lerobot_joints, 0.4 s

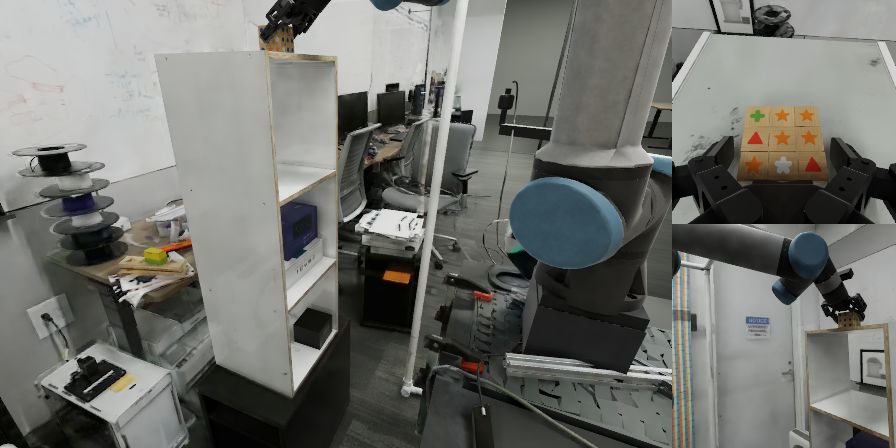R joints -208 -86 100 -147 -66 -24, 673 -98 330, 74 7 -67, 8 -100 -1, 85. Camera 162 617 269, 41 -81 -41, -89 -45 0
{"j1.pos": -208.4, "j2.pos": -85.9, "j3.pos": 99.7, "j4.pos": -146.6, "j5.pos": -65.7, "j6.pos": -23.6, "grip.pos": 100}

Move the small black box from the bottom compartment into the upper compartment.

{"j1.pos": -215.4, "j2.pos": -102.1, "j3.pos": 116.0, "j4.pos": -148.4, "j5.pos": -62.8, "j6.pos": -25.5, "grip.pos": 100}
